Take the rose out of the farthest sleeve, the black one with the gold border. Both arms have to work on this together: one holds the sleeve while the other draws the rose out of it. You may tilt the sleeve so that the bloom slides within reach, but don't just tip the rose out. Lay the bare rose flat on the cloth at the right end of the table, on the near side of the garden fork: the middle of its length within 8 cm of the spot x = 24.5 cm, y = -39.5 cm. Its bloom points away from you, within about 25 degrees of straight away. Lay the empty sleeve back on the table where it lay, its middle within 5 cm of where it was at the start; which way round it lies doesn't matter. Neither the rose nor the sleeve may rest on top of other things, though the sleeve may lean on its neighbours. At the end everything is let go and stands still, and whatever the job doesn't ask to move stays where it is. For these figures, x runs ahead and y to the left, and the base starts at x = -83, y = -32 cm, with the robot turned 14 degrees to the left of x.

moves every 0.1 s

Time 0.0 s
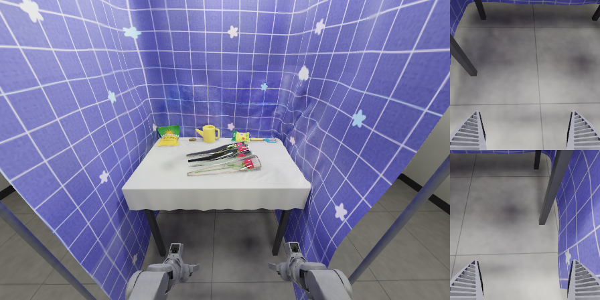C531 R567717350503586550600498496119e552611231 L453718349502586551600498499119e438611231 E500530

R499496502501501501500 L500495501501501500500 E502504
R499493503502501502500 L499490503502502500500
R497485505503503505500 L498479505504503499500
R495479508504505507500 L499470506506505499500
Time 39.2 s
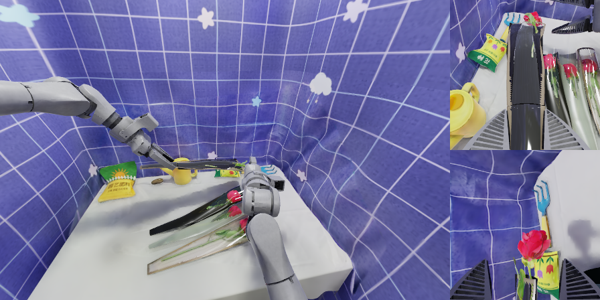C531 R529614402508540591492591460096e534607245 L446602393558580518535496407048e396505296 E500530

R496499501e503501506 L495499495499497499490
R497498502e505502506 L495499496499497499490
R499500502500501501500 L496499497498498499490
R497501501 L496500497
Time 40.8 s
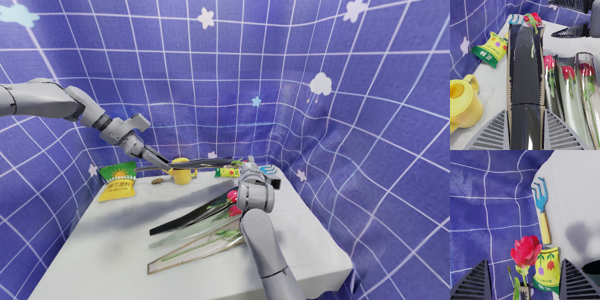C531 R527614403509542590488591459096e534607248 L442601390560578520541491409048e393505292 E500530

R498498501 L497501497499499499490
R500498501e503501504 L498501497e502496500
R501498501e504501504 L499501498e503495501
L501495503
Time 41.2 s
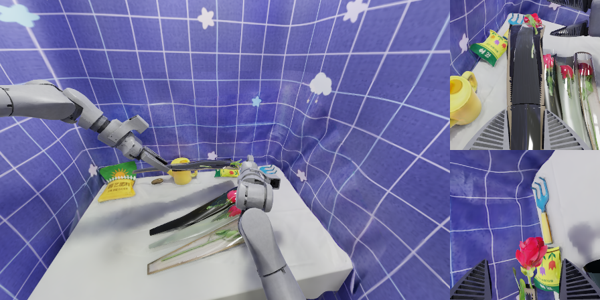C531 R527613404509541591488591460096e535607248 L441602389560578519542490410048e393505292 E500530

L501497502
hold
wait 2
R500504503
R500509506499500501500
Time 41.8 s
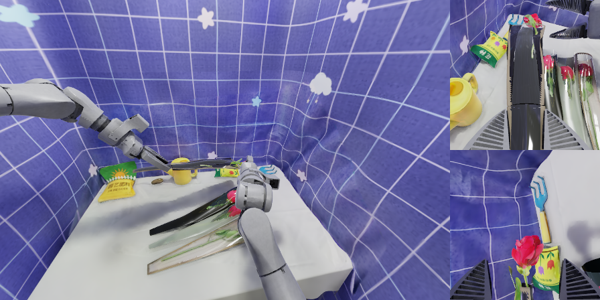C531 R526615404509542590488590459096e535607249 L441601389560578520542490410048e393505292 E500530

R502509509
R504508511
R502509511
R503509511
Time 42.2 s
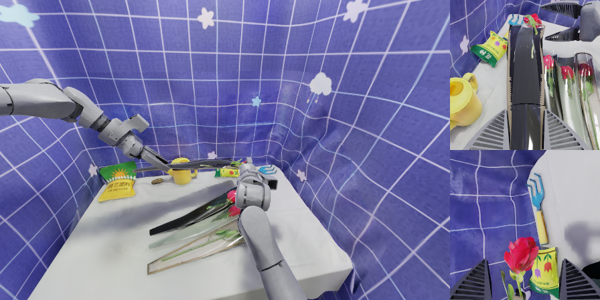C531 R526619408508543590488590458096e535607252 L441601389560578520542490410048e393504292 E500530

R503507510e507502509
R503506511500500500495e508502511
R504505513501500500495
R504505513
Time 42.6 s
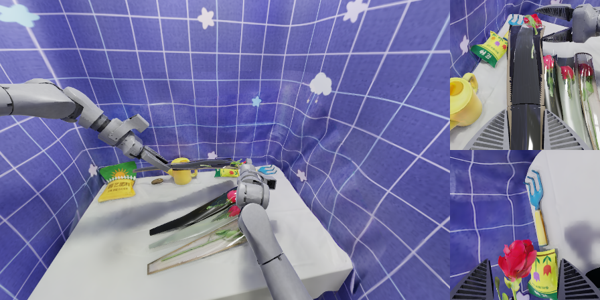C531 R526623412508543590487590458091e537607255 L441601389560578520542490410048e393504292 E500530

R503506512
R502505512
R502503511
R502501507e507501509
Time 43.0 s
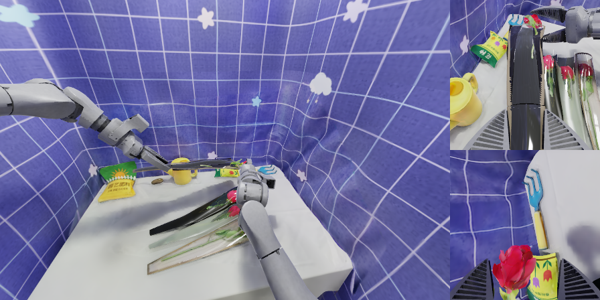C531 R527625416508543590487590458091e537606258 L441601389560578520542490410048e393504292 E500530

R501501507500500500495e508501509
R504501508500500499495
R502501508
R501501507
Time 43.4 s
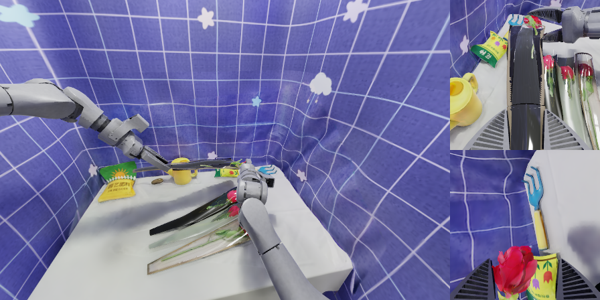C531 R527627418508543590487590458086e539606261 L441601389560578520542490410048e393504292 E500530

R502501507
R502500507
R501500506
R500500506
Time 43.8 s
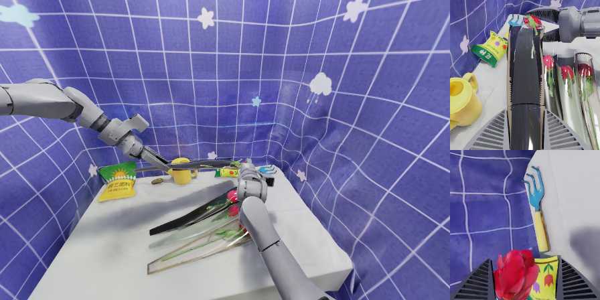C531 R528628420508543590487590458086e539606262 L441601389560578520542490410048e393504292 E500530

R500500505e506500506
R500499505e507501506
R504498505
R502499504
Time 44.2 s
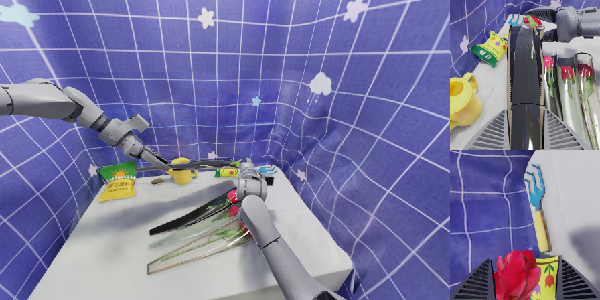C531 R528628422508543590487590458086e540606264 L441601389560578520542490410048e393504292 E500530

R501499503
R501499503
R501499503
R501500504
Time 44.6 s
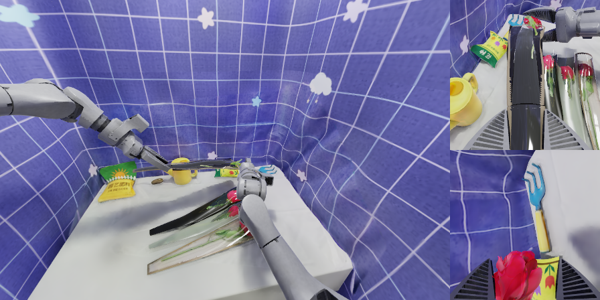C531 R528628423508543590487590458086e540606265 L441601389560578520542490410048e393504292 E500530

R502500504
R502499504
R501499504
R501499504e505500505
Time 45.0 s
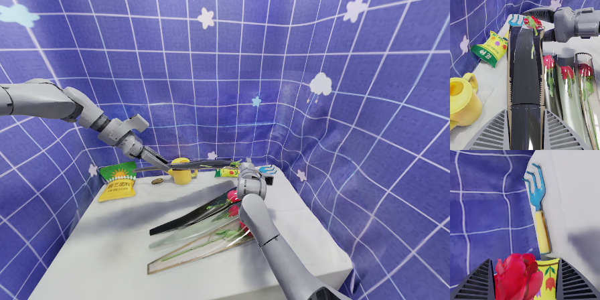C531 R528629424508544590487590458086e540606266 L441601389560578520542490410048e393504292 E500530

R501499504e505500505
R503498503
R501499502501501500495
R501499501501501500495
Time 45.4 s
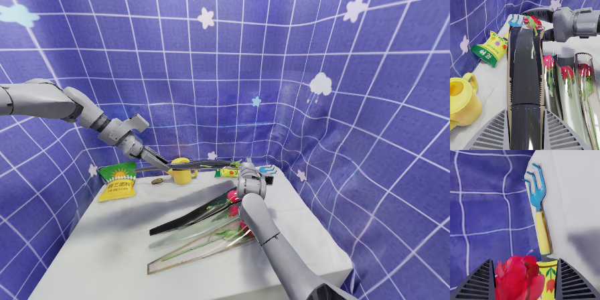C531 R528629425508543590487590458084e541606267 L441601389560578520542490410048e393504292 E500530

R500498501501500500494
R499498501500500500494
R499498500500500500494
R499498500500500500494
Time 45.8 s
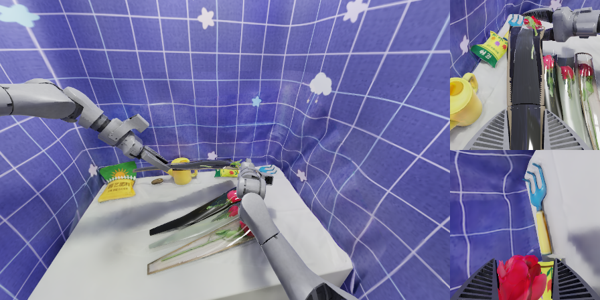C531 R528629425508543590487590458073e541605267 L441601389560578520542490410048e393504292 E500530

R500499500500500500494
R500499500500500500494
R500499500500500500494
R500499500500500500494
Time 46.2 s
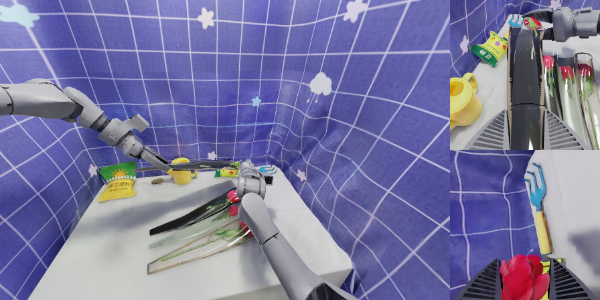C531 R528629425508543590487590458064e541605267 L441601389560578520542490410048e393504292 E500530

R500500500500500500494
R500500500500500500494
R501500500500500500494
R501500500500500500494
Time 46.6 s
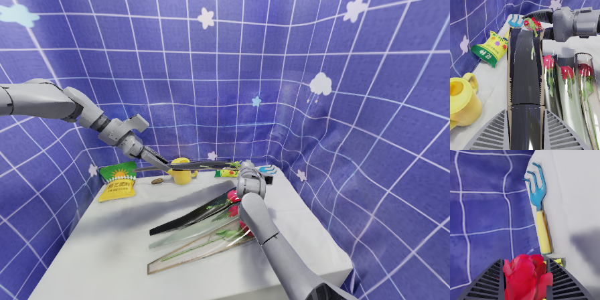C531 R528629425508543590487590458055e541605267 L441601389560578520542490410048e393504292 E500530

R501500500500500500494
R501500500500500500494
R500501500500500500494
R500501500500500500494
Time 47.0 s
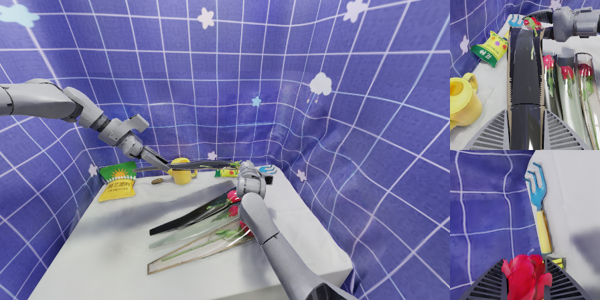C531 R528629425508543590487590458048e541605267 L441601389560578520542490410048e393504292 E500530

R501501500500500500494
R500500500500500500494
R500500500500500500494
R500500500500500500494
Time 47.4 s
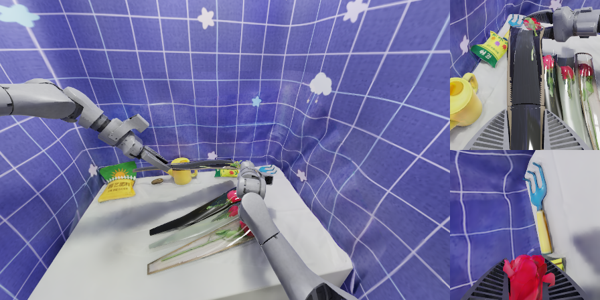C531 R528629425508543590487590458043e541605267 L441601389560578520542490410048e393504292 E500530

R500500500500500500495
R500500500500500500495
R500500500500500500507
hold
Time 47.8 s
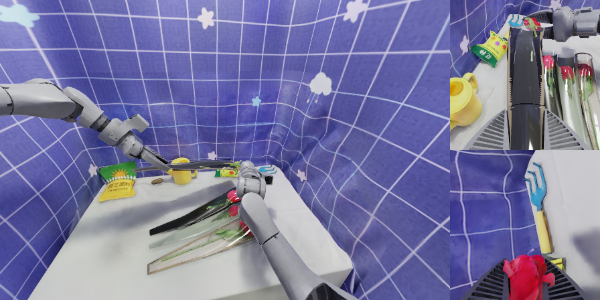C531 R528629425508543590487590458043e541605267 L441601389560578520542490410048e393504292 E500530

hold
hold
hold
hold
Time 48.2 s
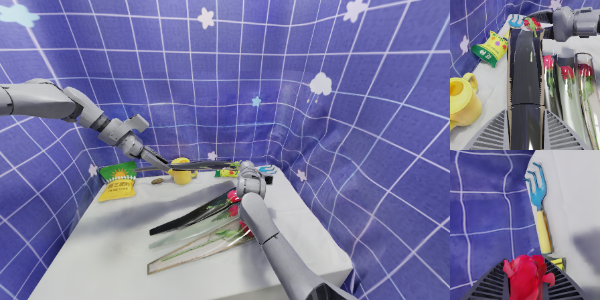C531 R528629425508543590487590458043e541605267 L441601389560578520542490410048e393504292 E500530

hold
hold
hold
R504501502 L496499498
R508502504 L493499497
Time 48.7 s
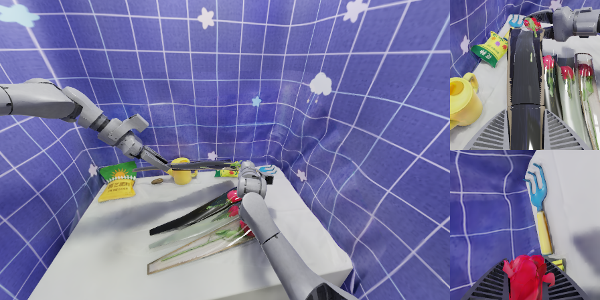C531 R529629425508543590487590458043e541605267 L440601389560577520542490410048e393504292 E500530

R511503505 L490498495
R512503506 L487498494
R512503507 L487497495
R511502507 L488497495
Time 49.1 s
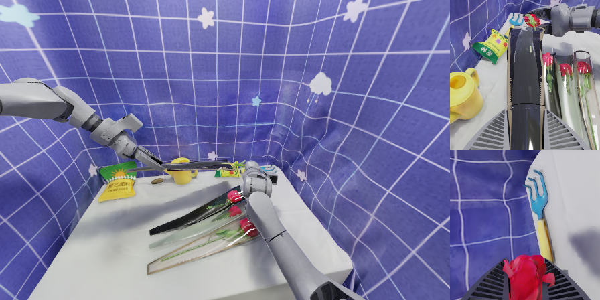C531 R534630427508543590487590458043e544606268 L436600387560577520542490410048e391505289 E500530

R511502506 L489498495
R512502507 L488498495
R513503507 L487497494
R513502507 L487497494
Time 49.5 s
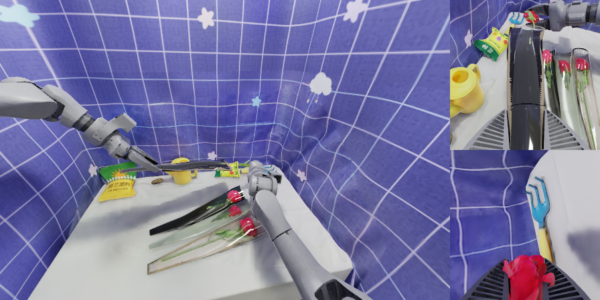C531 R539632430508543590487590458043e546606270 L432599385560577520542490410048e390505287 E500530

R513502507 L487497494
R512502507 L487498495e500495497
R512501507500499499500 L487497495e501494497
R513500508 L491490497
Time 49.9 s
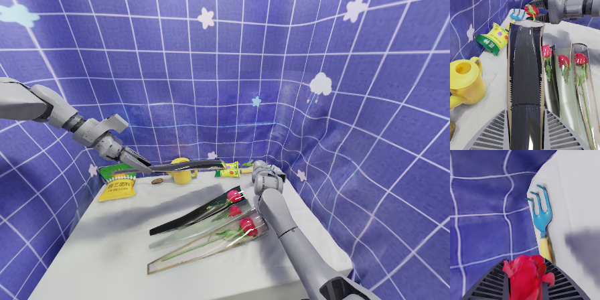C531 R544633432508543590488590458043e549606271 L426598382560578519543490410048e389504286 E500530

R514500508501500498500 L491493496
R513500507 L487497494
R512501507500499499500 L486497494
R512497507500498496500 L487497494
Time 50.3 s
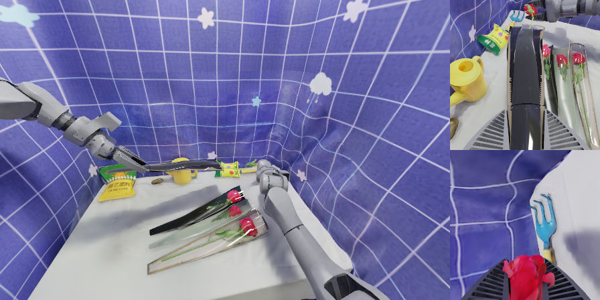C531 R549633434509543590490590458043e551606273 L423596381560577520542490410048e388504284 E500530

R513493507500498494500 L487498494
R513493507500498493500 L487499493e501495498
R509489506500497490500 L491501495e502494499
R504486504500496488500 L499495502
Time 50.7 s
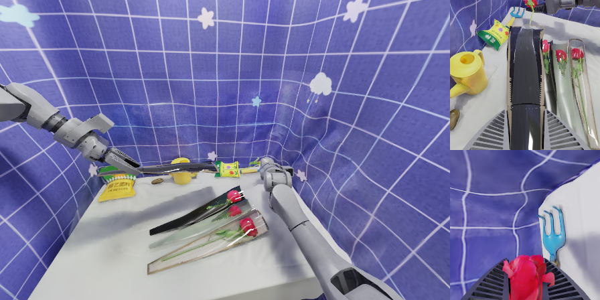C531 R554630436510542590502590457042e556606275 L418597378560578519542490410048e388503283 E500530

R502484504500496488500 L501500500
R502483503500496488500 L502505499
R501482503500496488500e506499503 L505507500501500500490
R501481502501496488500e505499503 L506509499
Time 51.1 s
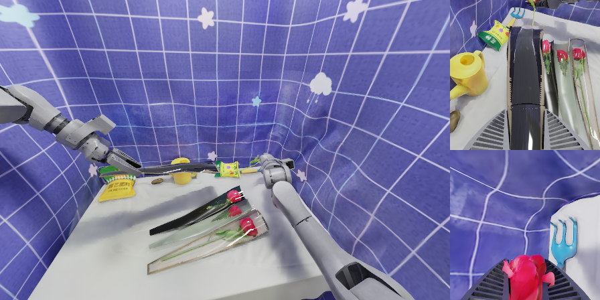C531 R554625437512541590518589457042e559605277 L418598378560578520543491410048e388503283 E500530

R499488502501497493500 L503506498e503496502
R500488502500497493500 L504507499501500499490e503495503
R500485501500496489500 L508503505503501500490
R501481502501496487500 L510506503
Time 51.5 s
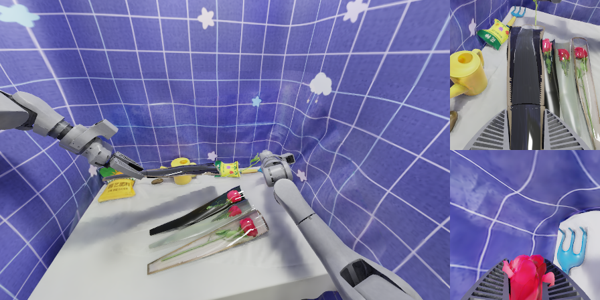C531 R555620437513539591533585459042e563605278 L420602378560577521543492410048e389503283 E500530

R501488502500498492500 L507505500
R500488502500498493500 L506508499501501499490
R499485502500496490500 L508510500
R500482502501495488500 L509512499501500499490
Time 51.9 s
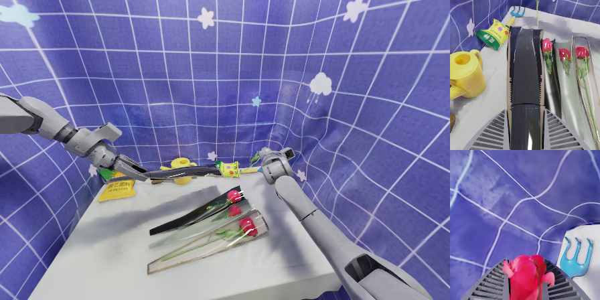C531 R555615438514538592545580460042e566604279 L423605379560577522543493410048e388504284 E500530

R501487502501497492500e500499502 L507508499
R501488502500498492500e498499502 L506508499
R498489500499497490500 L508509500501501499490
R498485501500496488500 L510511500502501499490
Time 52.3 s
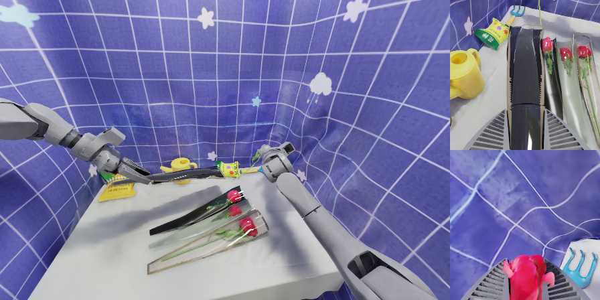C531 R555611438515536592557573462042e568603281 L425608379560576523543493410048e388505284 E500530

R501487502501497492500 L507507500
R501487501501497492500 L506507499
R500485501500497489500e501498503 L507510499
R500482502500496488500e500497505 L509512499501500499490
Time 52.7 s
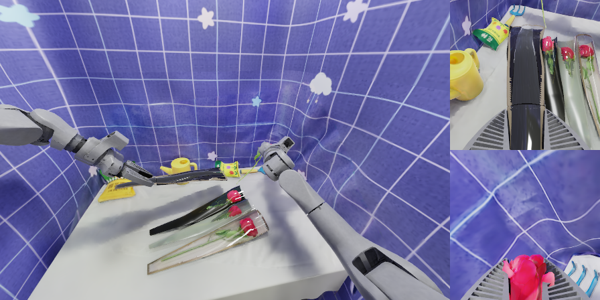C531 R556606439516534593569564465042e570602282 L427612379561576524543495410048e388506284 E500530

R498489501500497493500 L507507500
R500489501500497492500 L508508499
R503486500500496489500 L509510500501501499490
R502484500500496488500 L510511500
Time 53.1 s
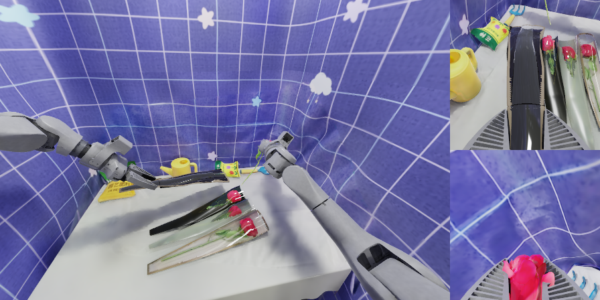C531 R556602439515533593578554468042e573601283 L429616379561575525543495410048e387508285 E500530

R503489498499496488500e503499501 L510511500502501499490
R502492496498495488500e503500499 L511511500
R499498493497494490500 L510511500
R502502491497494489500 L510511500501500499490
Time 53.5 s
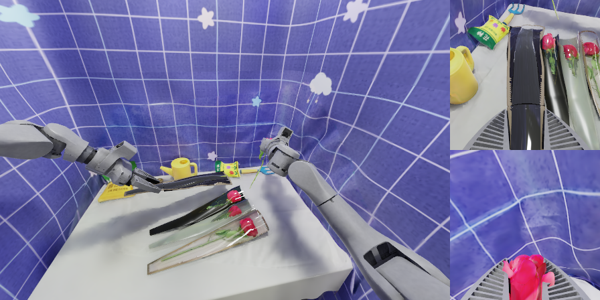C531 R556599437514533593588540473042e576600284 L432620380561574526543496410048e388510286 E500530

R506505489496494489500 L511511500
R504508488495494490500e508501495 L510510500502501499490
R504509488495494491500e503503494 L510509500
R500511487495494492500 L510509500
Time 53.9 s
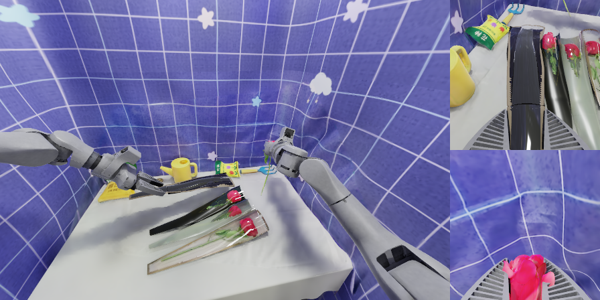C531 R559601433511537592594525479042e580600282 L435625380562574527543498410048e388511287 E500530

R501511487495494491500 L509509500501500499490
R503508490496495493500 L508507500
R504507490496496494500e503501496 L508507500501501499490
R503508488496495493500e501502496 L509508501
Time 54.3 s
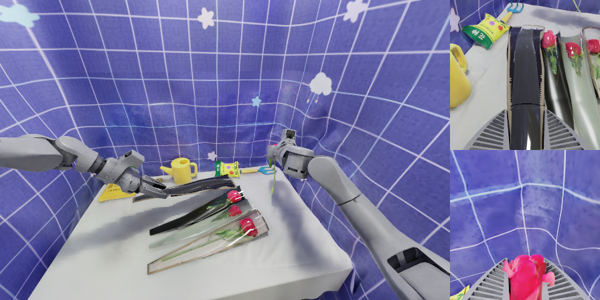C531 R560604428509542590598514484042e584599281 L438628380562573528543498410048e388513288 E500530

R500511487495494491500 L509509501502500499490
R501508490496495493500 L507507501
R502508493497496495500 L506507499
R500500500500500500500 L500500500 B500500500
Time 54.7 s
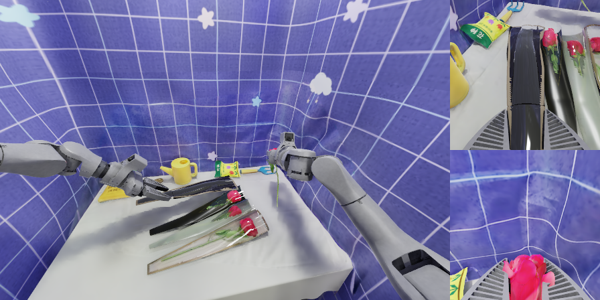C531 R560608425508545589599507488042e585599281 L439631380562572529543499410048e388515289 E500530

R500500500 L500500500
hold
L502500500
L502499501
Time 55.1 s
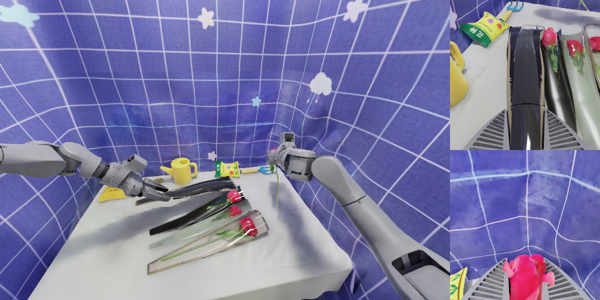C531 R560608425508545589599507488042e585599280 L439632380563572529543499410048e388515289 E500530

L501498501
hold
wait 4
R500504498499499498500 L502502500
R499508497498499497500 L504503501
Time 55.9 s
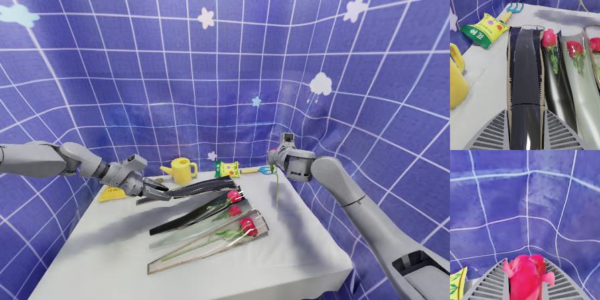C531 R560609425508545589599506488042e584600280 L440632380563572529543499410048e388515289 E500530

R500512496498499496500 L505505501
R501514496498499496500e491506495 L505506501
R501516495498498496500e489507494 L504507500
R496517494497498497500 L503506500501500500490
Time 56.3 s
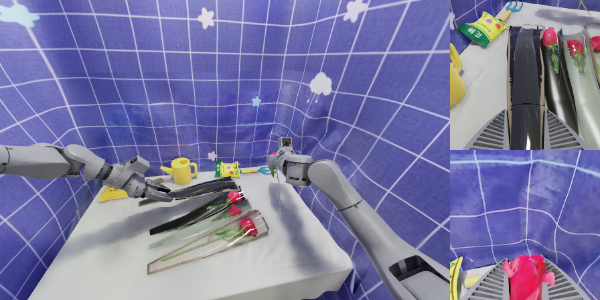C531 R560613423509547588599500490042e582601278 L441634381563572530543500410048e389516291 E500530

R498516496497499497500 L502506501
R499516498498499497500 L502507500
R500517498498499497500e491505495 L502508499
R500517499498499497500e489506494 L502508500
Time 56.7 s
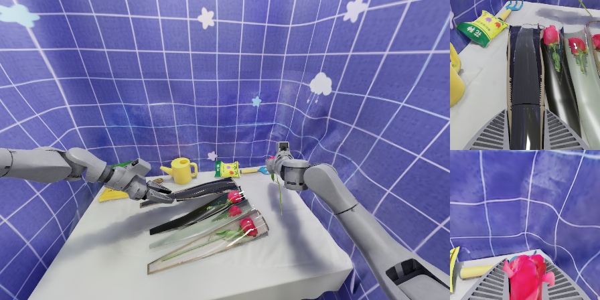C531 R560619423510548587599495491042e581602277 L442636381563572530543500410048e389517292 E500530

R497519497498499498500 L502507500500501499490
R498516498498499498500 L502506500
R499516500 L501508499
R501515502 L501507499
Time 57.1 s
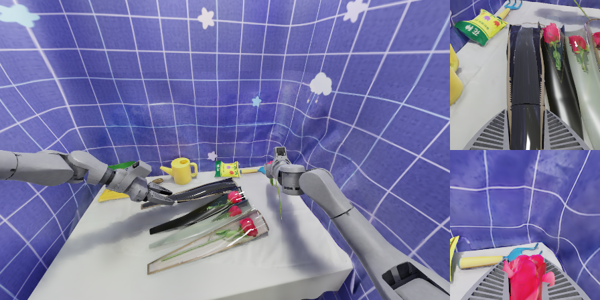C531 R559625423511549586599493492042e579603276 L442638381564571530542500409048e390519293 E500530

R501515502499499499500e492504496 L501507499
R501517502e491504497 L501507500
R498520501498500499500 L500507501
R499518502 L500507500
